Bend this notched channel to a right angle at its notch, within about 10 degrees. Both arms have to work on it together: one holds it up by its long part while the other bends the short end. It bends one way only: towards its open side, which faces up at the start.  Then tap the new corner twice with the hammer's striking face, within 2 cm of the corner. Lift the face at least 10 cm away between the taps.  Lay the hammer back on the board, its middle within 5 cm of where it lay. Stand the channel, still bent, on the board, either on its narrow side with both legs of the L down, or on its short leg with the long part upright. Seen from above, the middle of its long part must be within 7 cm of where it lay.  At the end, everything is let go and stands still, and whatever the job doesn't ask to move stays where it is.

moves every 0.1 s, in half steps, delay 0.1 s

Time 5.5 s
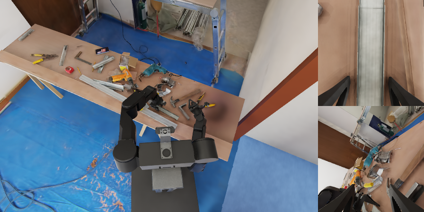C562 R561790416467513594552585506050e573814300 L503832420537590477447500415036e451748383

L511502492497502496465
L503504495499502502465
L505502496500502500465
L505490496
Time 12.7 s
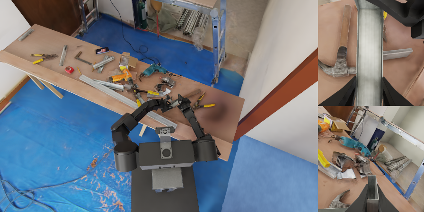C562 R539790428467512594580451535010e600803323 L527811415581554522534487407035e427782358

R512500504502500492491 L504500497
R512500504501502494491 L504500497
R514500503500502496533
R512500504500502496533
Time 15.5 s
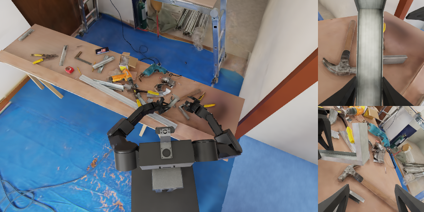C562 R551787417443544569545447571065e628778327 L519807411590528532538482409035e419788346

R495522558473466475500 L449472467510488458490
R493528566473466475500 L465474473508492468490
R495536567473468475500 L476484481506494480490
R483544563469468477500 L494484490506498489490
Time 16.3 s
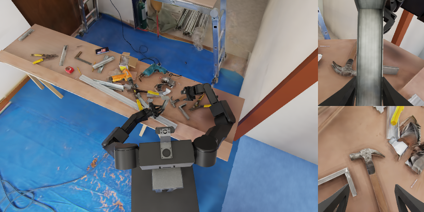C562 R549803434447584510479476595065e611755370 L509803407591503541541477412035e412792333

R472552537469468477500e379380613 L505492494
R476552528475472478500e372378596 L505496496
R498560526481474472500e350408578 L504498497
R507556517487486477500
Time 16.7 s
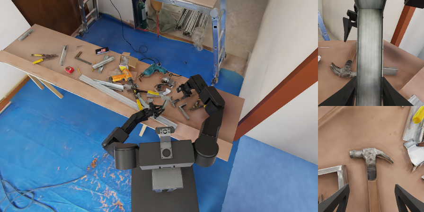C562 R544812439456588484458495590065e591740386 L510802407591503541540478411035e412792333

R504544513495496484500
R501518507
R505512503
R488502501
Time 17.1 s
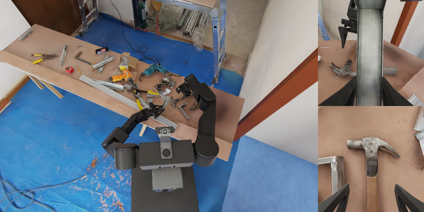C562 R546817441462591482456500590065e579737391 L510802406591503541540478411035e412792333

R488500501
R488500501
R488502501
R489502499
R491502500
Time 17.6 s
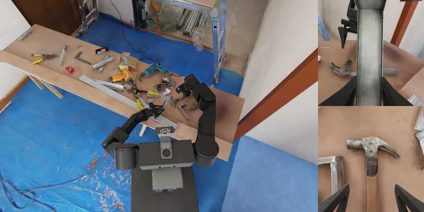C562 R545818441462591481456500590065e579737391 L510802406591503541540478411035e412792333

R496500500
hold
hold
hold
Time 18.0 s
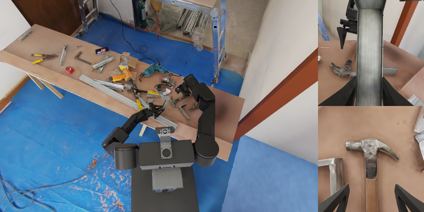C562 R544818441462591481456500590065e578737391 L510802406591503541540478411035e412792333

hold
R500508500500498500489
R499516497500498500489
R497534496500500500494
R496552491
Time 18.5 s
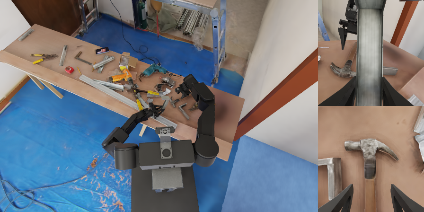C562 R544819443462591483455498589054e576738391 L510802406591503541540478411035e412792333

R499564484
R501560485
R504542493
R505530496
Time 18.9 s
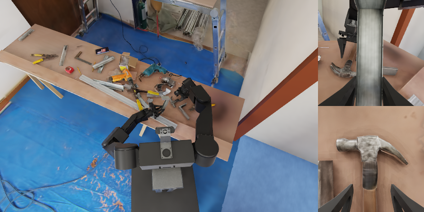C562 R543829441462591482455499589054e572743391 L510802406591503541540478411035e412792333

R506522497
R505518494
R504514493
R501510494
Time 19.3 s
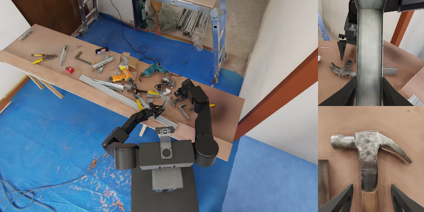C562 R543830441462591482455499589054e570744391 L510802406591503541540478411035e412792333

R501508494
R501508494
R501506494498498499460
R500504496500498500460
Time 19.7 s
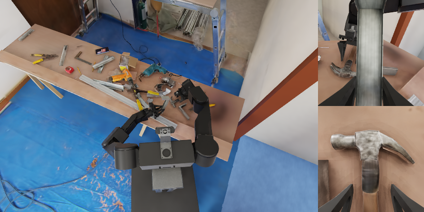C562 R544831441462591481455500589040e570744391 L510802406591503541540478411035e412792333

R500502500500500500461
R498500499499500502478
R498500499500500500478
R498500499500500500478
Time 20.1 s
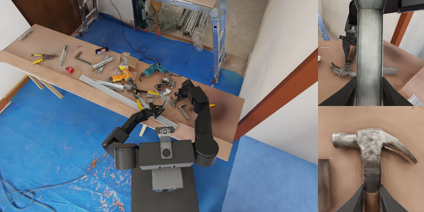C562 R544831441463591481455500589023e570744391 L510802406591503541540478411035e412792333

R498490499
R498480499
R498452499
R501426503504500505490
R511398513515508510490
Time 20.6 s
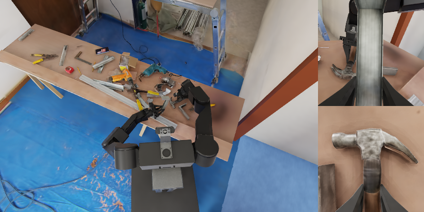C562 R543830437466591479455504589023e578744389 L510802406591503541540478411035e412792333

R513368523525514517490
R515350523535520527490
R516358513543524531490e655524418
R517372498545526535490e641534406
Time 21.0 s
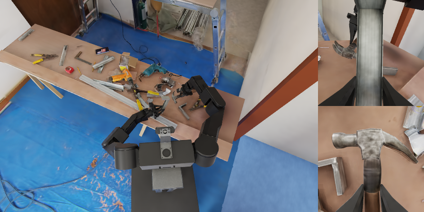C562 R545806441451587506473479594023e602745379 L510802406591503541540478411035e412792333

R535386489547526522490
R526374489549530527490
R515364483552526527490
R504356479552524527490
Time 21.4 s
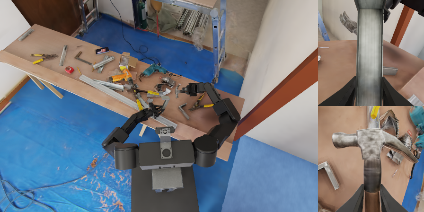C562 R552792440446575538497454589023e621752363 L510802406591503541540478411035e412792333

R500360473550526526490
R497366467551526524490
R492366462551526524490
R494374463548524520490
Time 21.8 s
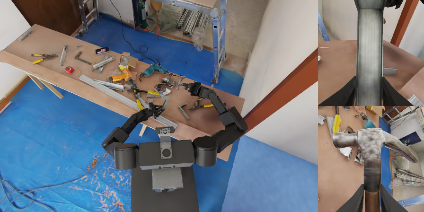C562 R553766437450543575530428562023e631757349 L510802406591503541540478411035e412792333

R493384465542520519490
R496408473531514514490
R494424481527510509490e492522494
R493450487515504506490e492516498
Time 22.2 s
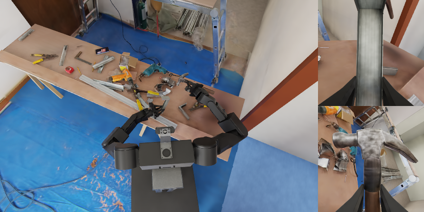C562 R554753434459523588544420542023e632762343 L510802406591503541540478411035e412792333

R488464492508498506490
R492474494505498503490
R496474495508498502490
R496472495508498502490
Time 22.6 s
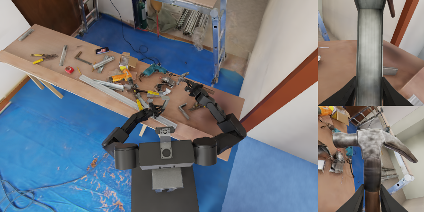C562 R553753433458523588545421542023e631764343 L510802406591503541540478411035e412792333

R497472496505498503490
R498476499
R498480499
R498482499
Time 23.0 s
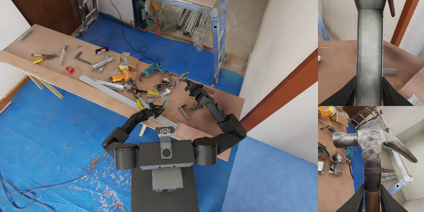C562 R553751432458521588545421541023e631764343 L510802406591503541540478411035e412792333

R498486499
R500494500
hold
hold
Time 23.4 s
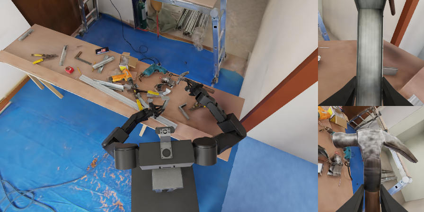C562 R553749432457520588545420540023e630765343 L510802406591503541540478411035e412792333

hold
R484538483500504500490
R466576462499506502490
R442618443495498502490
R433642438489492499490
R440630442491496500490
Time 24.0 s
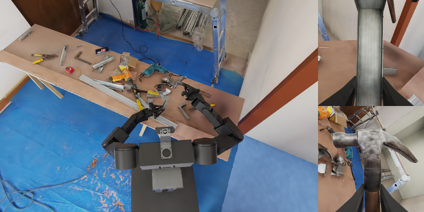C562 R547761427460517590547419536023e628772339 L510802406591503541540478411035e412792333

R445616445
R459578458495496502490
R476542476493496501490
R516470513
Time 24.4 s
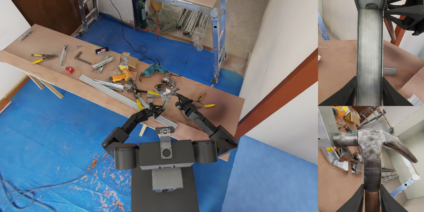C562 R539778419459519589547421539023e624780335 L510803406591503541540478411035e412792333

R535424532 L499496502
R554386548506502497490 L499496502
R562378550508504497490 L499496502
R556396545505502498490e522446527
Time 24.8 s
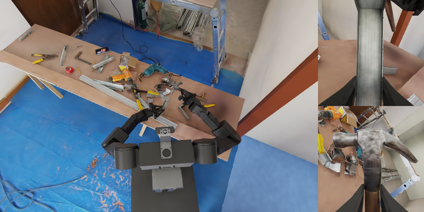C562 R545760426457520588548422541023e627773340 L510803406591503541540478411035e412792333

R557410547e518450525
R548450538499508497490
R535484525502510496490
R497556492497504496490
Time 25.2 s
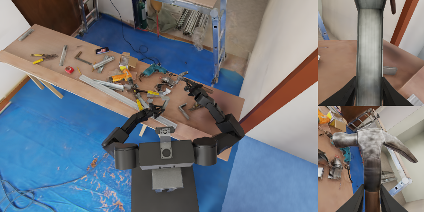C562 R551747431457517589548421539023e629767343 L510803406591503541540478411035e412792333

R474600471495502497490
R451634450490498497490
R435636442489494499490
R435622442493496501490
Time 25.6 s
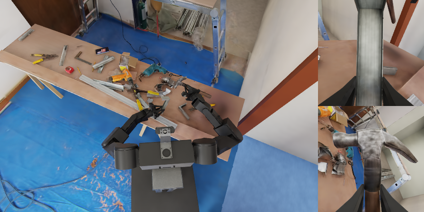C562 R546765425460519590547420538023e626775338 L510803406591503541540478411035e412792333

R443616446
R459582458495496502490
R479546476493496501490
R519474512
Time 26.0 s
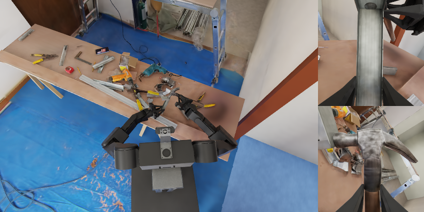C562 R539778419459519589547421538023e623782334 L510803406591504540540478411035e412792333

R537428533
R551400545505502496490
R554398544508504497490
R535440527e514470516
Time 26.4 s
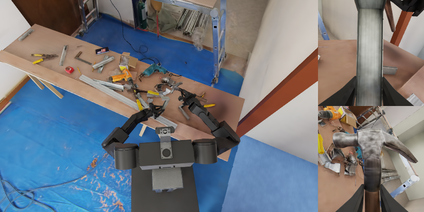C562 R545762425457519588548422540023e625776338 L510803406591503541540478411035e412792333

R527468521e509482509
R521492515
R517500511499504497490
R516510508497504496490
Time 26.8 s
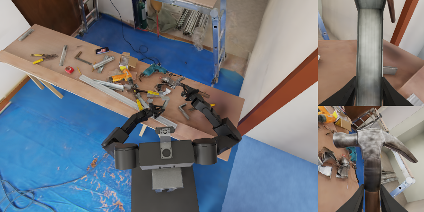C562 R546757427457518588547421539023e627773340 L510803406591503541540478411035e412792333

R517510506497504496490
R514510507497504496490
R514510507497504496490
R511508506
R507506504
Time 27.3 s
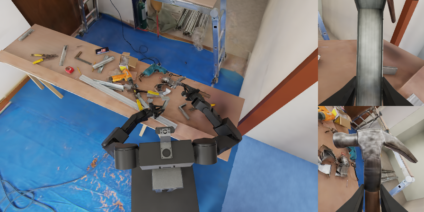C562 R548757428458519589547421539023e627773340 L510803406591503541540478411035e412792333

R502504501
hold
hold
R499508502496498498490
R500516504493496496490
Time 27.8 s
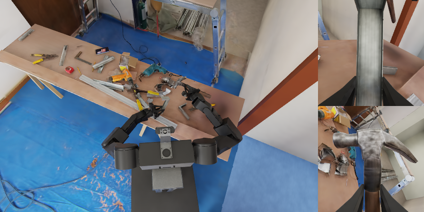C562 R548758428458520588546421540023e628771340 L510803406591503541540478411035e412792333

R502526510487490491490 L501498503516504508490
R506532514481486488490 L502494505529506517490
R511534522480486487490 L500484513544510527490
R512538524480484487490 L501476516560514536490
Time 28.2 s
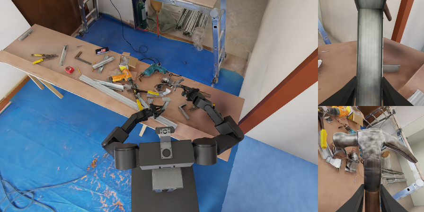C562 R548765429451534580535424554023e629767343 L510803407592506538538502408035e411790336

R510542523480484487490 L500476513565518536490
R513542523478486486490 L503478508567520537490
R512542524477486488490 L503480506564520533490
R511538526477486488490 L503480508565522531490
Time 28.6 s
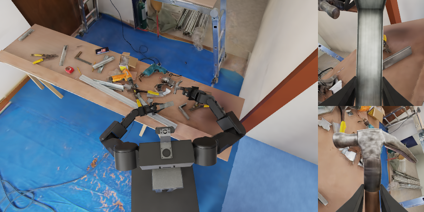C562 R548773431445549568521430568023e630762347 L510799409594513531522548415035e409783342

R511540526477486488490 L502482510565524531490
R505540525477484488490 L502482510565524531490
R498542521476484490490 L502486510566524529490e495462531
R486540522477484493490 L501488507567528528490e497466528
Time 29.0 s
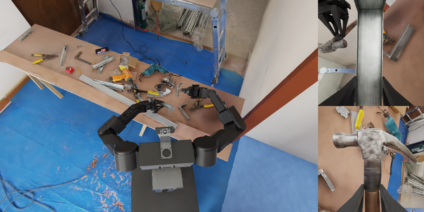C562 R553783434445567549503443582023e627756355 L511796412595521523491589455035e407775350

R477542518475482492490 L503492508564528524490
R477542518476482490490 L501492512564528524490
R477542518479484489490 L496500516564528524490
R478542516477484488490 L489506521562528523490
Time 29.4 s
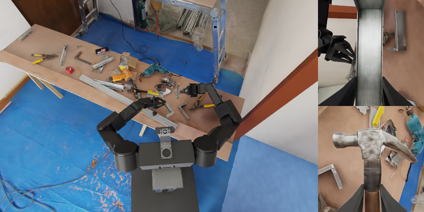C562 R550791436446578530488457590023e620752364 L513791411596527513472596509035e408769355

R477544513475482487490 L489512526561528522490
R476542517477484488490 L491512527561528520490
R472540515476484490490 L492510528562530519490
R474542511477482488490e428446564 L498510526562534516490
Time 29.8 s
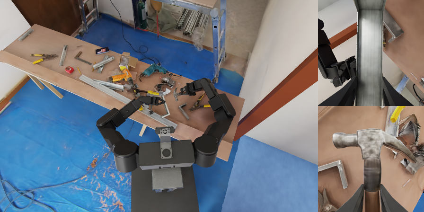C562 R549799437450586511474473593023e611748373 L511792413594534506469578554035e409764360

R474542511475482487490e419434566 L498510530562534514490
R483542511476480481490 L496510534561534513490
R481548510479486485490 L496510534560534511490
R483554507481486484490 L497506537559534508490
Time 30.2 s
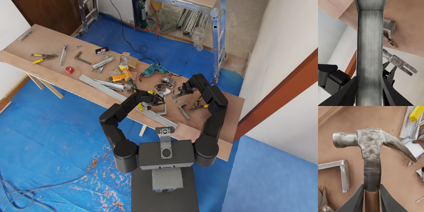C562 R545808439457590489459492591023e594737386 L512793415590543495490533594035e415760366

R489562503486490488490e401486534 L497510532549530505490
R497570505493496487490 L495510536541524503490
R502572501497500494490 L497524528524514501490
R501580498497500494490 L499534524510502498490
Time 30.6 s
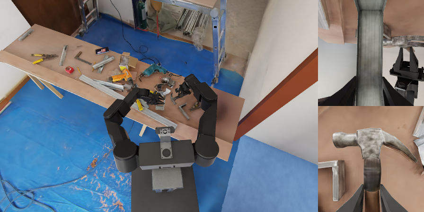C562 R544818442461591483454497589023e579736391 L512797417587548490511502599035e421757371

R497574487496500495490 L499542515
R493570483494500495490 L492552507499498506490
R491546486 L485538508500500509490
R497532494 L482528513499498506490
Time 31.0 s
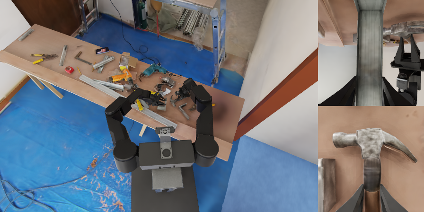C562 R545830440462591481455500589023e573741391 L514804417588546489512500599035e424752375

R493514496 L484520514499496506490
R495514493 L486512513502496505490
R490514493 L491500513e504474509
R489514490 L493500510e506476510
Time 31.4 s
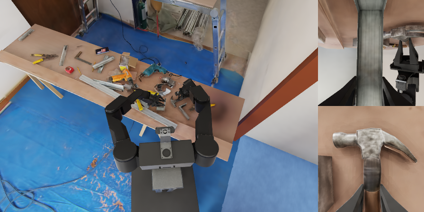C562 R545830441461590482455499590023e571742391 L513806418588546491510501599035e425749376

R488514489499498497528 L489500508500500504530
R488514489498498499528 L494500508499498502530
R484510487496498503525 L495500509502498501526
R493508492498498499506 L495500509500498500508
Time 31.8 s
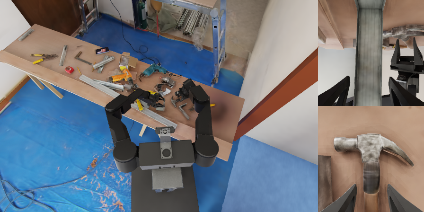C562 R544830441462591482455499589049e571743391 L512806418587548490511501599062e425747377

R496504495 L497500505
R499504497 L497500505
R499504497
R499484497 L482494500
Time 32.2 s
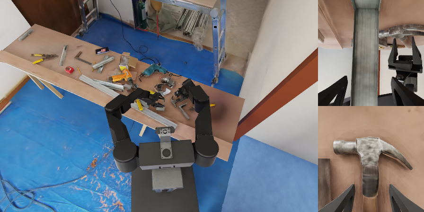C562 R544830441462591482455499589049e571742391 L512806419587548491510500599063e425746377

R499464497 L467484503
R497428501 L439468509
R514400512 L423458510e456438493
R519410521505502503500 L441468505e471440499
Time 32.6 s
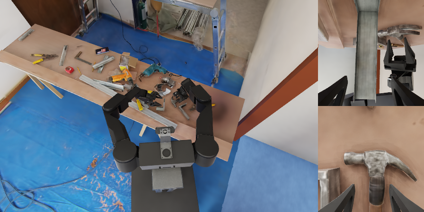C562 R542822438464591478454503589049e574739391 L502801421588546492509502600063e421742376

R510442516505500503500 L468486497503504506500
R505480503 L499500484
R507492499 L509504482
R514496503 L509506482
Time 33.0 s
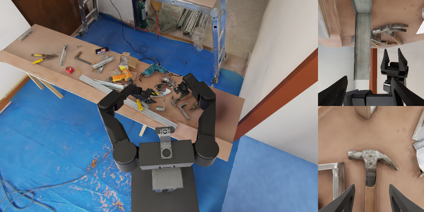C562 R541815440464591480453500588049e578734391 L497798423587549494508499600063e418735376

R516494504 L506506483
R518496505 L506506483
R518496505 L508506484
R514498503 L506506488
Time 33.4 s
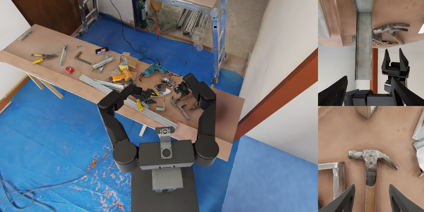C562 R543815440464591481453500589049e579734391 L497798422587548492509499600063e418735376

R505498503 L504504493
L502502496
hold
hold
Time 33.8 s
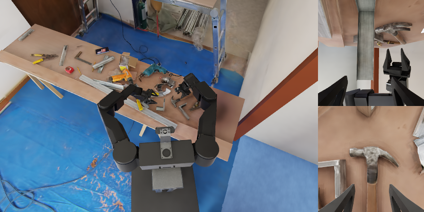C562 R544815440463591481454500589049e580734391 L498798421587548492510500600063e418735376

hold
hold
hold
hold
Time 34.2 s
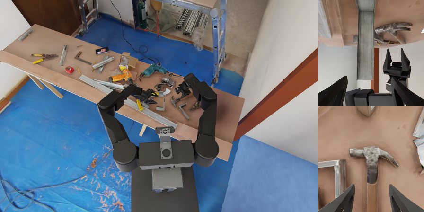C562 R543815440463591481454500589049e580734391 L498798421587548492510500600063e418735376

hold
hold
hold
hold
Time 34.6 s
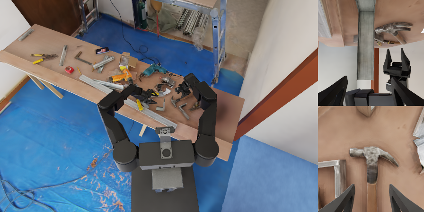C562 R544815440463591481454500589049e580734391 L498798421587548492510500600063e418735376

hold
hold
hold
hold
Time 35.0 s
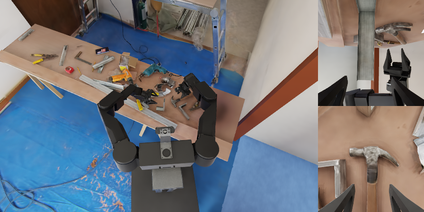C562 R544815440463591481454500589049e580734391 L498798421587548492510500600063e418735376

done
